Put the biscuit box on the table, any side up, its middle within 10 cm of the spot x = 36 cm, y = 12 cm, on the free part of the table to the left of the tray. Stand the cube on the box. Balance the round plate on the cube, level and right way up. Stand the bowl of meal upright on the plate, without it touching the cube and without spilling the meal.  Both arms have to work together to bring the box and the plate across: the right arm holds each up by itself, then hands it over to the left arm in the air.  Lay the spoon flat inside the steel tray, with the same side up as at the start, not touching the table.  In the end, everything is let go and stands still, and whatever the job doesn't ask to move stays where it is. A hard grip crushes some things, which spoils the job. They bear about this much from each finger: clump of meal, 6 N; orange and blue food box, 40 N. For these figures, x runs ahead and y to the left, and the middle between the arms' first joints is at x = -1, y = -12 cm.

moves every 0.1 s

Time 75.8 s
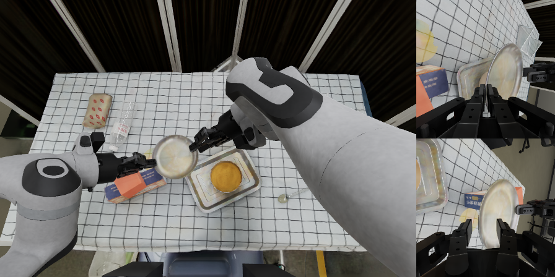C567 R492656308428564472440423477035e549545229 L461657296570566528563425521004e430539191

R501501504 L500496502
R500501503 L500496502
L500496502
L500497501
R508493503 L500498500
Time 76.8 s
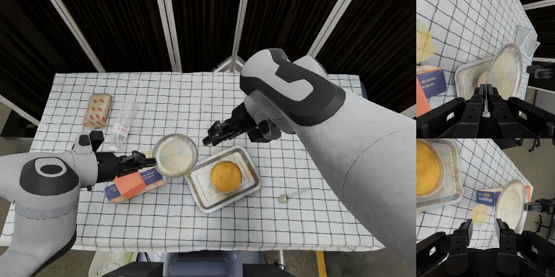C567 R503654312434570474435429472027e551544228 L460656297571565528561424522004e430539191

R527519490505494487488 L482501495500508500496
R524527486506494485500 L470504493500510501496
R524531484508493484500 L462507491500512501496
R520527484507494486500 L464509491500511501496
R520528482508493485500 L460511492499511501496
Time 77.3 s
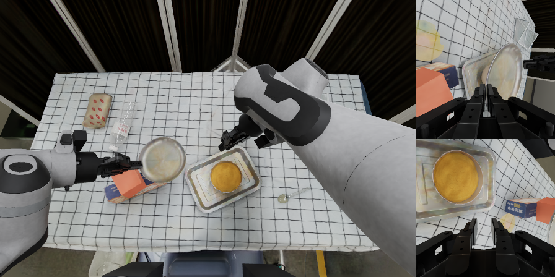C567 R513663311449583477426444463021e552544227 L451654294574563522561423517004e429539191

R523529482508493484500 L457513491499513502496
R521525483508494486500 L463513492499512502496
R522526482508494485500 L459513492499513502496
R523526482508494485500 L459514491499513502496
R521524483507494486500 L462513491499512502496
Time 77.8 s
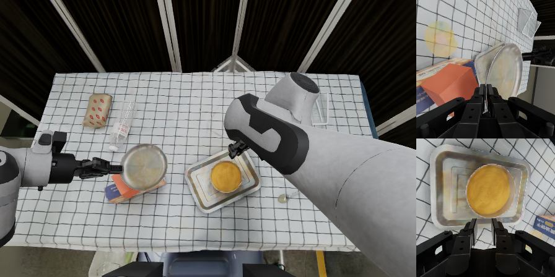C567 R523674309469594484420466451021e551543225 L436656290576563514563423510004e427539198

R517521484506494487500 L465513492499512501496
R513517485506495488500 L470513493499511501496
R510514487505495489500 L474513493498511501496
R507511487505496491500 L478513494498510502496
R506509488504497492500 L481512494499509502496
